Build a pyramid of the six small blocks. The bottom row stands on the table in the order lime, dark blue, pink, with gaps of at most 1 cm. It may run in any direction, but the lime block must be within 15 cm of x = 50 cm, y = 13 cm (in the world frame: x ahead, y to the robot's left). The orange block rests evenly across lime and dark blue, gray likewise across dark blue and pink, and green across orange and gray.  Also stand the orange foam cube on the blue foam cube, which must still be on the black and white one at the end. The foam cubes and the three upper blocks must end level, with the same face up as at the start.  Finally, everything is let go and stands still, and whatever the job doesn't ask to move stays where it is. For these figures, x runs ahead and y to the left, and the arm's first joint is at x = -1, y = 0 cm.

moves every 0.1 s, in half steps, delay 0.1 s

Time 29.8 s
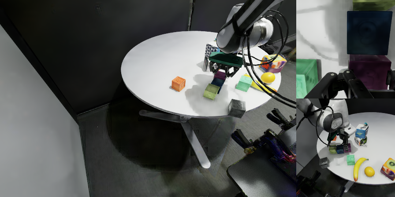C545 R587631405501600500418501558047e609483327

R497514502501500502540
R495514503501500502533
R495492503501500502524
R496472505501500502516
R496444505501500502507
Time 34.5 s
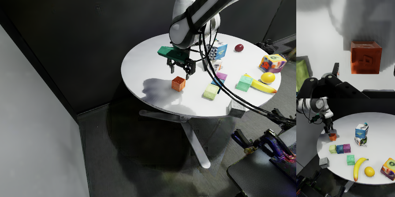C545 R532620400502600499427502569088e591490321

R493582510
R491566511
R488542514
R486524515
R484514516
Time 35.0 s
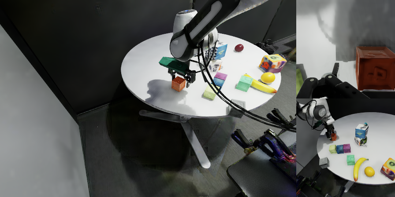C545 R534631399502600498428503569088e589495323

R484510516
R483512514503500505460
R483512514503500505460
R486514512502500503460
R493514510503498500460
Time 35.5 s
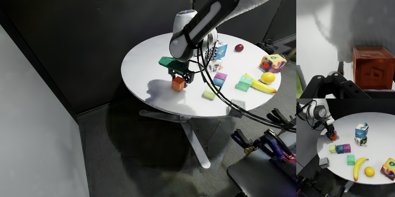C545 R532631400501600499428501570070e589496324

R496510508502498499460
R500506503500498500460
R501486502500498500460
R502470499500498500460
R518442494500498500460
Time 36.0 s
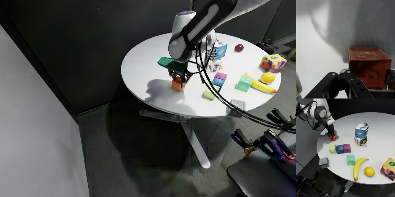C545 R531632401500600500428500570045e589496324

R537418486499498498460
R584402470499492498490
R628396449498484497490
R664406430497478495490
R683418419497476495490
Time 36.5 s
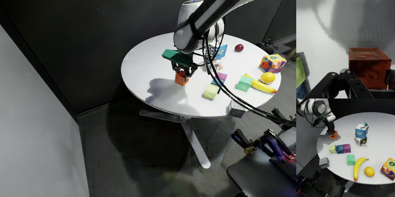C545 R538622402499600501426498567045e594489321

R685440415499478496490
R680458414500482497490
R648480422500486497490
R618496431502490499490
R578504447502492499490
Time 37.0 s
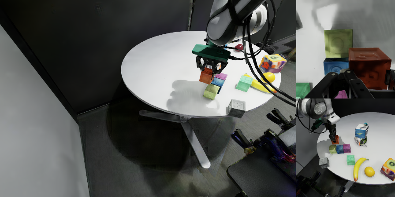C545 R566616393500600500420500560045e608475315

R551510461502494499490
R529502472
R518494480
R513490484
R513488484
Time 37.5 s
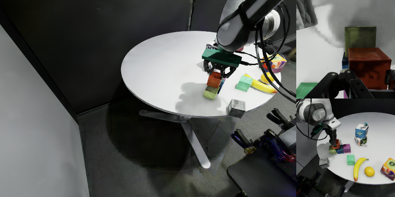C545 R573618389500600500419500559045e610473313

R513488484
R513488484
R511488485
R511490487
R507490493
R504494499
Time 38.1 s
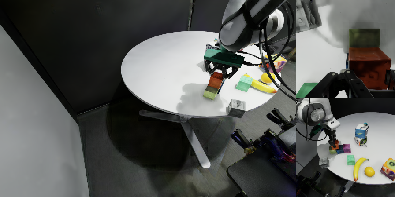C545 R574618387500600500418500558045e611472312

R502496503
R501500504
R501502504
R501504504
R500504503
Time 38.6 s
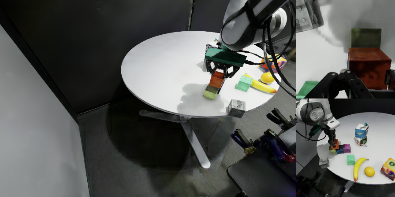C545 R574617387500600500418500557045e612471311

R498504504
R497504502
R497504502
R497504502
R497504502
R497504502
R497504502
R498502504
R498502504
R498500504
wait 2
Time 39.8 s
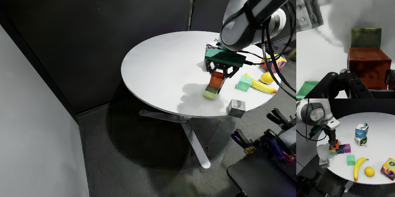C545 R574617387500600500418500557045e612471312

hold
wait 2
R500502503
R498502504
R498506504
R498510504
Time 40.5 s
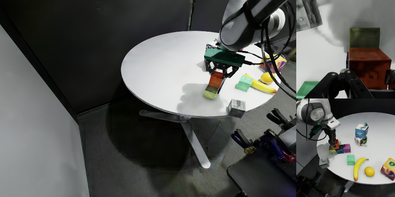C545 R574617387500600501418500558045e612472312

R500512503
R498512501
R498508501500502500540
R498504501500502500540
R498504501500500500540
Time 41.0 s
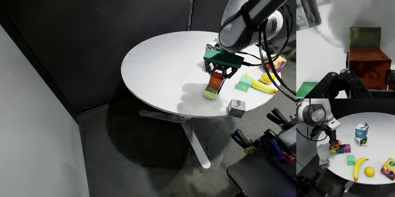C545 R574618388501600500418501558049e611472313

R499504498500500500535
R499486498500500500527
R499466498500500500518
R503428490500498500509
R508396477
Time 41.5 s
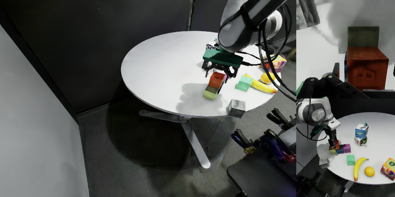C545 R573618389501600501418500558087e611472312

R525390438497492502500
R538396402497488502500
R559438358496480501500
R571478327496474501500
R575520322496472501500
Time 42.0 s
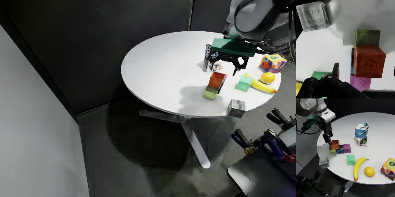C545 R577604380502600502415501552088e621465302

R569548334498472504500
R554556369499476506500
R541556402501480504500
R523542439501486504500
R512532465501490504500
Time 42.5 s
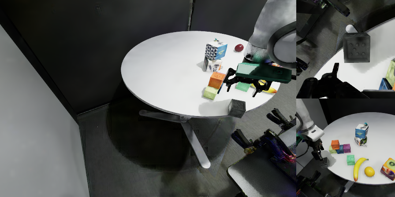C545 R587614356502600500409502542088e628461295

R504518482500492503500
R502510489500494503500
R500504493500494503500
R500500493500496503500
R499498491498496504500
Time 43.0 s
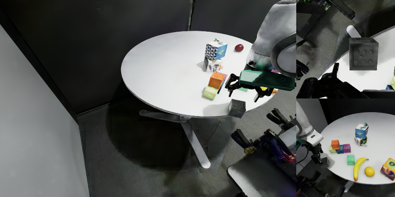C545 R588617354502600501408502540088e626462296

R499498491498496504500
R500498493
R501498494
R502498496
R503498498
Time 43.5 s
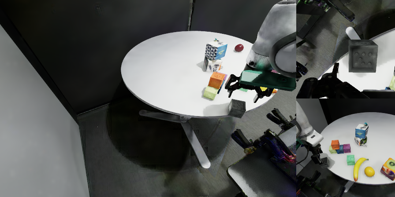C545 R588617353501600500408501538088e626462296

R504496499
R503496500
R501496502
R500496500
hold
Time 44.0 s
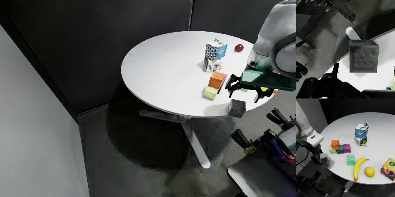C545 R588617353501600500408501538088e626462295

hold
hold
hold
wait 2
R500530500
R500562500500498500500
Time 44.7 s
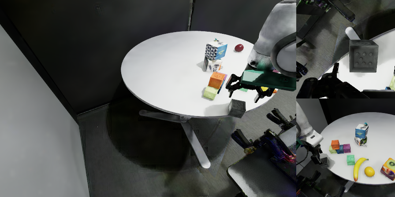C545 R588617353500600500408500538088e626462296

R501582502
R503596505
R503586508501498494500
R499570513
R496548515
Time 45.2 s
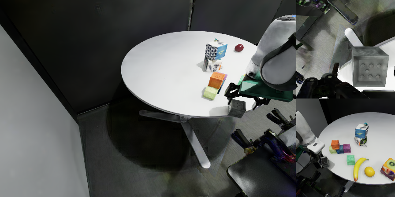C545 R589627351499600501407499538088e618465302

R492530516
R493520515
R492516513
R494514512499498498460
R495514511499498498460
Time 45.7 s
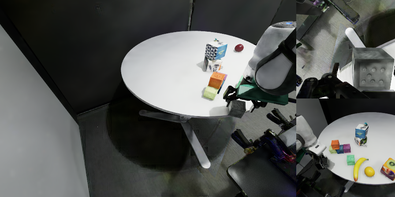C545 R589630352500600501407500538086e614468306

R496514508499500498460
R497512507499500498460
R498510504500500500460
R498504501500500500460
R502484499500500500460
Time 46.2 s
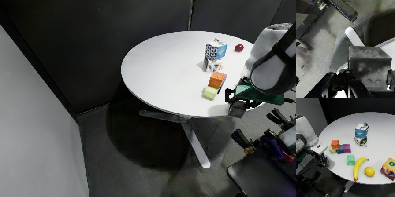C545 R588632353500600500407500537046e613469308

R502466499500500500460
R514438512500500500460
R527412525500500500460
R555396550498508501490
R574390570498514501490
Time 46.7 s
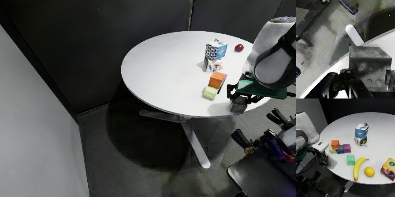C545 R590627358501600502407500536045e617467305

R585398592498520501490
R588410607497524500490
R564428621497524500490
R540442633497522500490
R489464633496518498490
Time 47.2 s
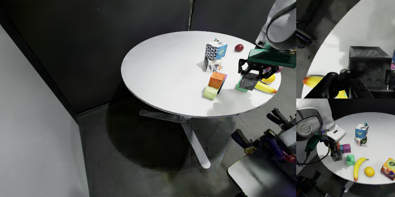C545 R605611379500600503412498548045e628463302

R446486629493518497490
R405516604493514497490
R377540579495512496490
R388554540494510495490
R406558510494508495490
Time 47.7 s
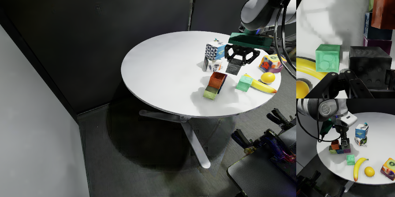C545 R594609400498600503416497555045e620469311

R440546491495508496490
R464530487496508498490
R481510491499508498490
R489496495502508499490
R492490499502506499490
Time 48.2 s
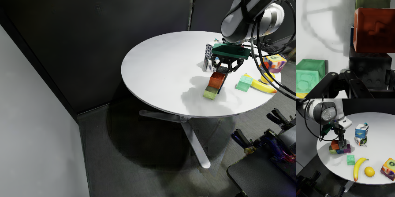C545 R584618399500600500417500555045e612475317

R492490499502506499490
R492490496502506499490
R492490496502506499490
R494492495
R498492497
